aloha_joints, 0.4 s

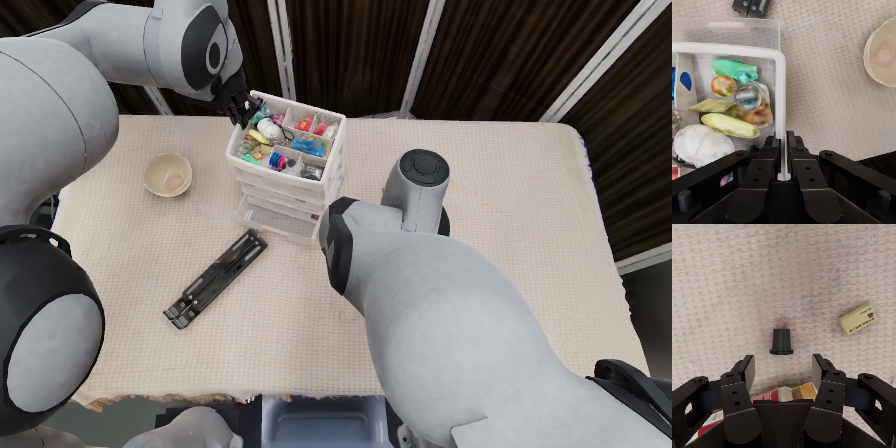R joints 113 18 -94 -156 38 149 133, 381 -171 82, 0 0 -100, 23 97 0, 51. L joints -6 17 -5 -105 1 121 145, 617 136 223, -1 0 -100, 37 93 -1, 5. Camera 133 -35 842, 36 -2 -93, -5 -100 1
[-0.100, 0.295, -0.088, -1.826, 0.025, 2.113, 2.531, 0.06, 1.964, 0.317, -1.636, -2.724, 0.659, 2.607, 2.323, 0.60]

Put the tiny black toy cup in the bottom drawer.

[-0.101, 0.296, -0.087, -1.850, 0.027, 2.142, 2.524, 0.00, 1.593, 0.280, -1.250, -2.719, 0.697, 2.720, 2.312, 0.54]
